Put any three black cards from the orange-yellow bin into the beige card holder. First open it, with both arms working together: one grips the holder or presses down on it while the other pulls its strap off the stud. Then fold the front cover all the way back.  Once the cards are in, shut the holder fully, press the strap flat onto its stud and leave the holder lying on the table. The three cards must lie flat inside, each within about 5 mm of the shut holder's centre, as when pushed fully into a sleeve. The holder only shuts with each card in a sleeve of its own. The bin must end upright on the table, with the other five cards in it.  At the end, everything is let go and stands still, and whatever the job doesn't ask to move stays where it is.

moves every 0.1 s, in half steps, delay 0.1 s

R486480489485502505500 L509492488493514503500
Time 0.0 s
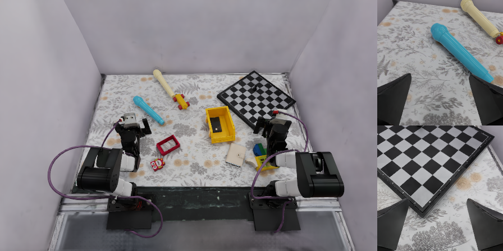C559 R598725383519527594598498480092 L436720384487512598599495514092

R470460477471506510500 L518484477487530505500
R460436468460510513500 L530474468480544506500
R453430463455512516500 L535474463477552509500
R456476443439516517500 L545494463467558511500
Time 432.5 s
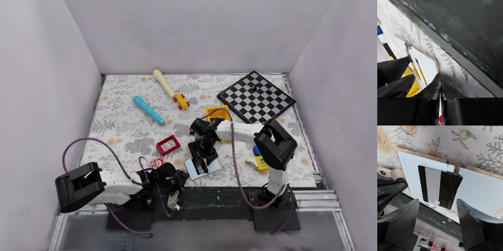C559 R514739336469594485586535538060 L500743323573567512434574491000

hold
R500502498500498500500
R497502497500496500500
R495502497500494500500
R493504496500494500500
R490504498
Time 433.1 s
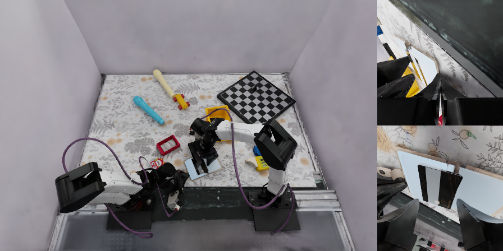C559 R514739336469594484586534539060 L500743323573567512434574491000

R486504499
R484504498
R480502497
R477502495
R474502496
R474504496
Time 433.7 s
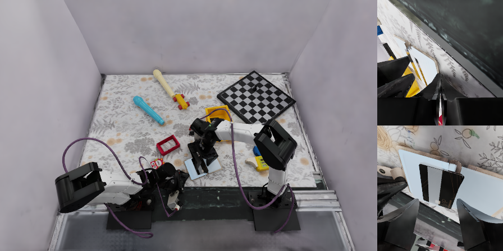C559 R514739335469594484585535540060 L500743323573567512434574491000

R476504499
R476506499
R474506498
R474508498
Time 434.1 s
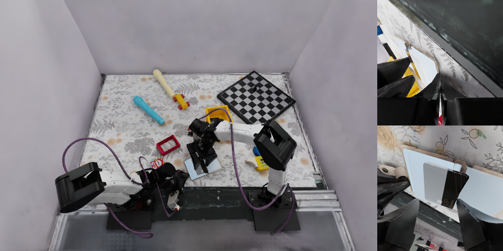C559 R513739335469594484585535541060 L500743323573567512434574491000

R472508498
R476508499
R477508501
R479508501
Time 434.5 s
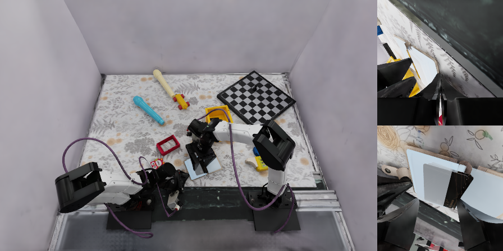C559 R512739334469594484584535541060 L500743323573567512434574491000

R479508501
R481508502
R481508502
R483506502
R489504504
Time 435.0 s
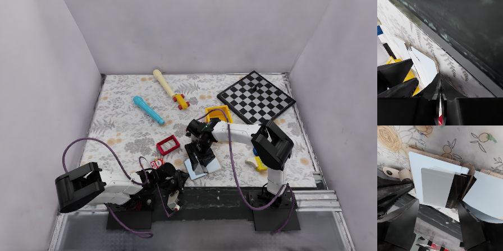C559 R510739334470594483585535540060 L500743323573567512434574491000

R491502502
R493504503
R495504503
R495502503
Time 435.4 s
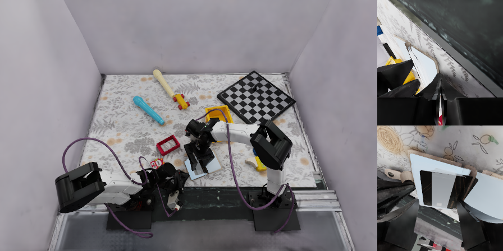C559 R510739334470594483585534539060 L500743323573567512434574491000

R495502503
R495502503
R495502503
R495502503
R495502503
R495502503
R496502501
R498502502
R498502502
R497500503
R499498504
R501496504
R503494505
R505492505
R507490506
R511488507502498498500
R515486507
R520488511503498497500
R526488512505498495500
R532490513506498493500
R538492515506500491500
R536492514506500491500
R534492512506498491500
